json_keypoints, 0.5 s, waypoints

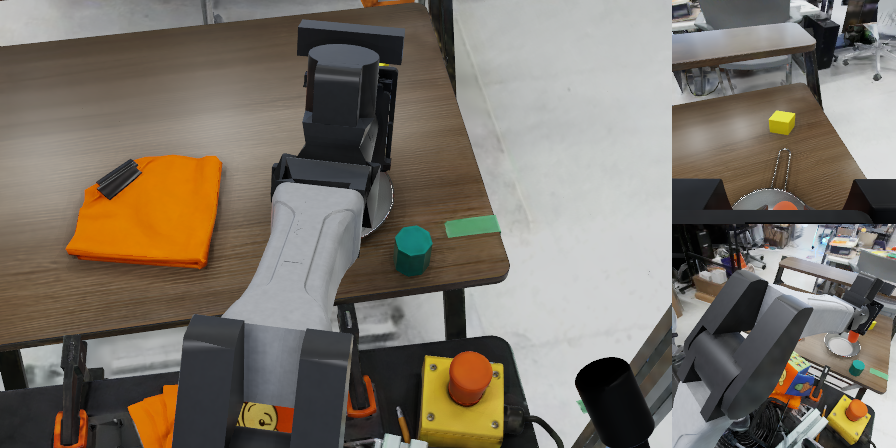R 620 -153 119, 87 -21 -44, -23 -97 0, 30. Camera 5 -72 819, 58 -6 -81, -10 -100 0
{"arm": {"points": [515.7, -127.6, 172.5, 626.1, -128.5, 119.2, 614.5, -177.2, 119.4]}}

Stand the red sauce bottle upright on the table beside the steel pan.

{"arm": {"points": [517.1, -128.6, 168.9, 627.1, -131.6, 115.9, 616.4, -176.2, 116.0]}}
